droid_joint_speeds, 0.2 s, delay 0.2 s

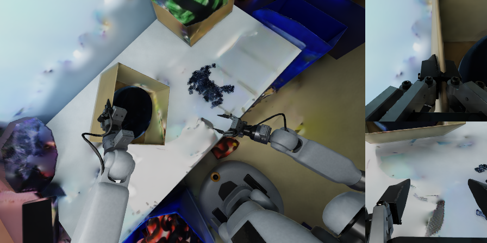R joints -103 54 43 126 30 -17 -13, 405 -232 165, 84 37 -40, 40 -92 -2, 71. L joints -49 -66 102 -82 -64 10 -20, 782 51 360, 88 -34 -33, -44 -35 -83, 4. Camera 385 -83 932, 19 -4 -98, -70 -70 -11

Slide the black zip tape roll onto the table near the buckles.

[0.36, 0.05, -0.32, -0.24, -0.11, 0.16, -0.01, 0.29, 0.22, -0.24, -0.01, 0.84, 0.12, -0.65, 0.61, 1.00]
